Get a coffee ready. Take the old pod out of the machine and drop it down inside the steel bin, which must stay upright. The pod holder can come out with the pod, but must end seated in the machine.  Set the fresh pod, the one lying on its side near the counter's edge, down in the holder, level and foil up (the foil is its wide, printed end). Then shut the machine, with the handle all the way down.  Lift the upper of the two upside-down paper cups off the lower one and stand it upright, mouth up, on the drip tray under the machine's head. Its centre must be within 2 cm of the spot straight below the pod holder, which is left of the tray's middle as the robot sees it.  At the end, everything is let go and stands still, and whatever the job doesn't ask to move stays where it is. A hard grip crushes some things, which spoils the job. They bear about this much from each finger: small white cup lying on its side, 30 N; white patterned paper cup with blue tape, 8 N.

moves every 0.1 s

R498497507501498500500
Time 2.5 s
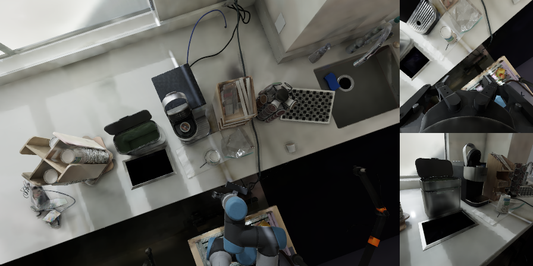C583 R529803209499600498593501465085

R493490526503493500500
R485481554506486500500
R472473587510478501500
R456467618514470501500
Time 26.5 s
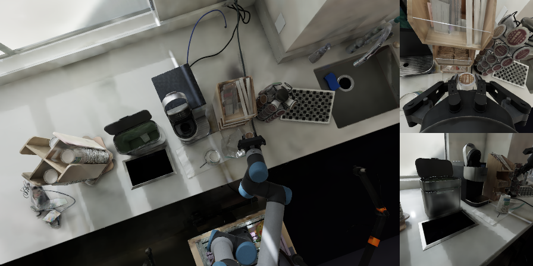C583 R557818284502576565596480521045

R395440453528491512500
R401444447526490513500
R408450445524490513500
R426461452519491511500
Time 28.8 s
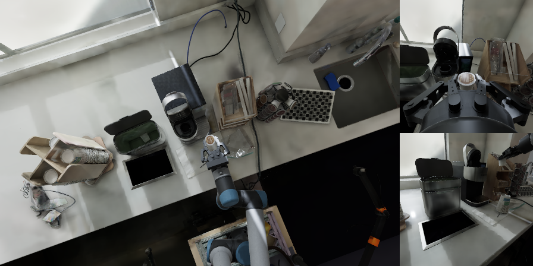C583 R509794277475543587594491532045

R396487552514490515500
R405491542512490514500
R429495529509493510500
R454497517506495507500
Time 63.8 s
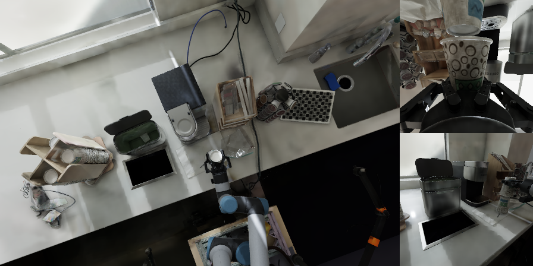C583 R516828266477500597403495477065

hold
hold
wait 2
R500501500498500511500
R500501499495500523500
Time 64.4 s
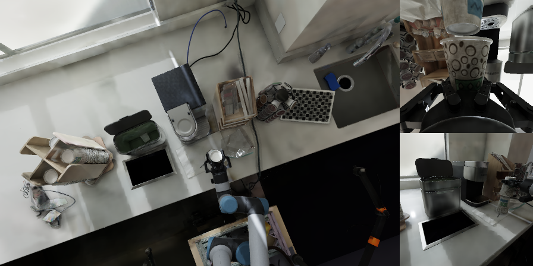C583 R516827266477500597403492477065

R500502499490500545500
R500502499485500564500
R500502499482500579500
R500502499480500589500
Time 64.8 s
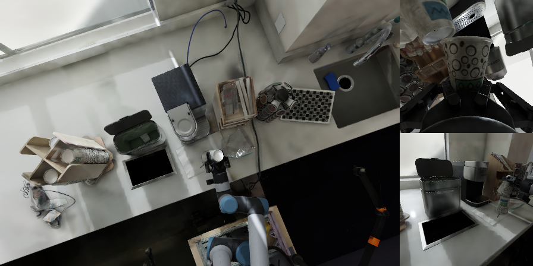C583 R516827266477499597417448480065

R500502499479500594500
R500502499478500597500
R500502499477500601500
R500503499476500604500
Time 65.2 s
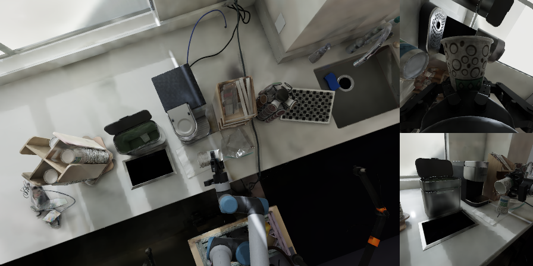C583 R516827266477499597462408490065

R500503499475500608500
R500503499475500611500
R500502499474500615500
R500502499473500618500
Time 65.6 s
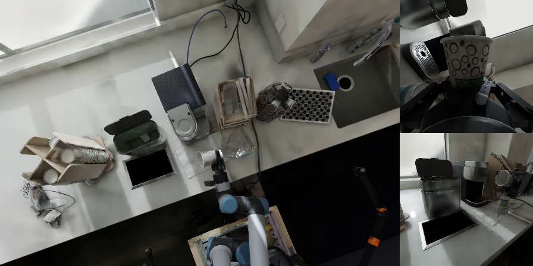C583 R516827266478499597537407508065

R500502499475500610500
R500502499477500602500
R500502499481500582500
R500502499486500562500
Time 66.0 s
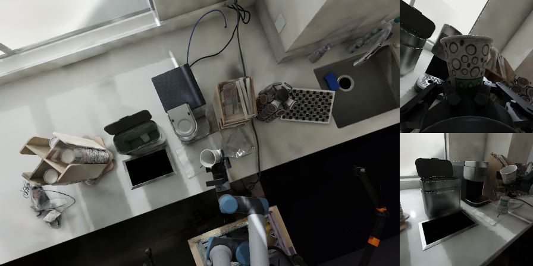C583 R516827266478500597586454520065

R500502499490500543500
R500502499494500524500
R500502499497500512500
R500502499498500506500
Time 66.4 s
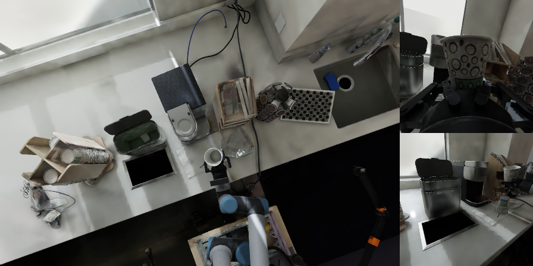C583 R516827266478500597596480522065

R500502499
R500502499
hold
hold
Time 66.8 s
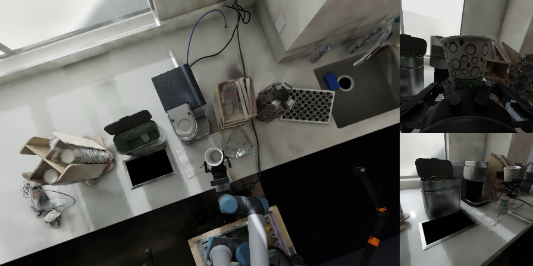C583 R516827266478500597596483522065

R493506503
R474519510498499503500
R447538518496497507500
R418559521494496511500
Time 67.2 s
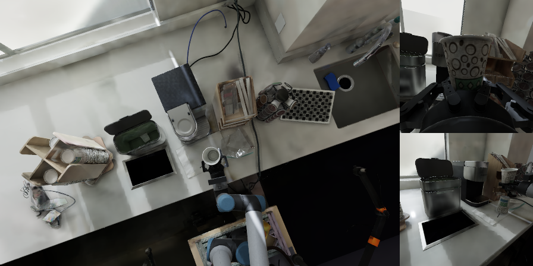C583 R511832267477502597596486523065

R396575518493495513500
R412563512495496510500
R412564504495496509500
R429552498496497507500
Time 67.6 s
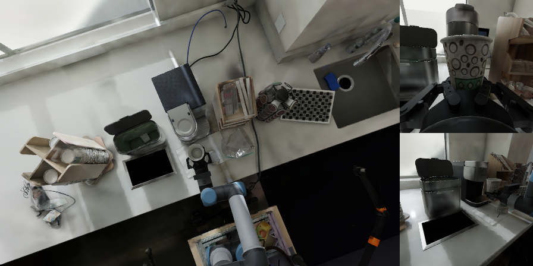C583 R489848270473505596596496527065

R449537497497498505500
R467523498499499503500
R482512499
R491505501
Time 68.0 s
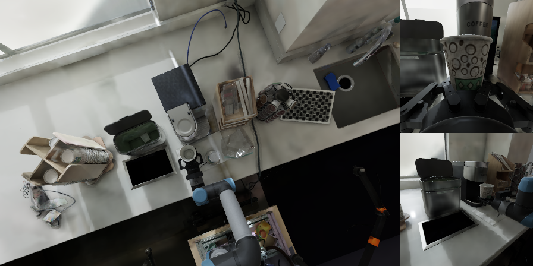C583 R480855269472506596596500529065

R495501502
R497500502
R498499502
R499499502
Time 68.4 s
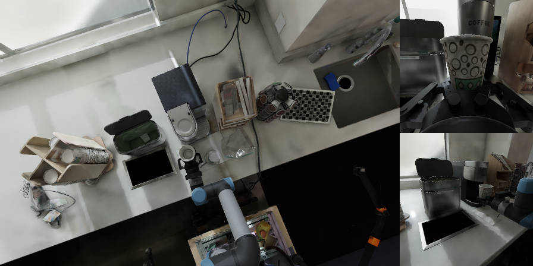C583 R479856269472505596596500528065

hold
hold
hold
hold
R499503519
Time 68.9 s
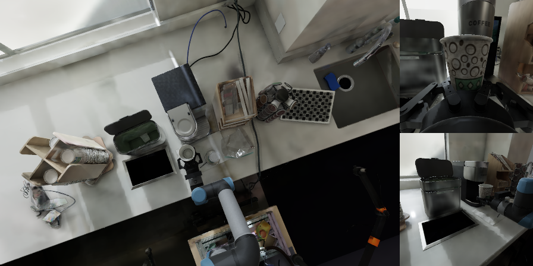C583 R479856270472505596596500528065

R496513561
R497525602
R498530612
R500526590
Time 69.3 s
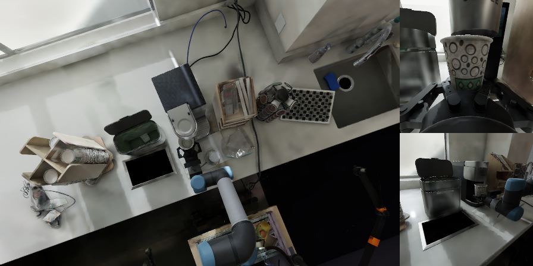C583 R477860288471505596596500529065

R502519560
R503512533
R502507516
R502504508
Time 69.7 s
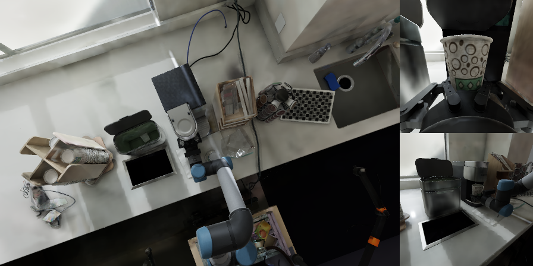C583 R477863299471505596596500529065

R502503503
hold
R501500498
R500499497
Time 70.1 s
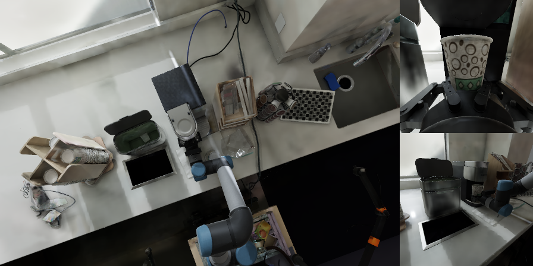C583 R478864301472505596596500528065

R500499497
R500499497
R500499498
R499498498
R499498499
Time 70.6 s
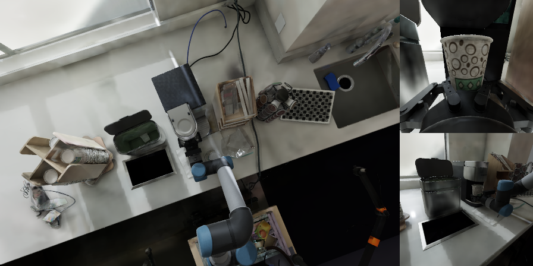C583 R478864300472505596596500528065

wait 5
R500502500
R500503500
R500503501
R500504501
R500505500
R500506500
R500507500
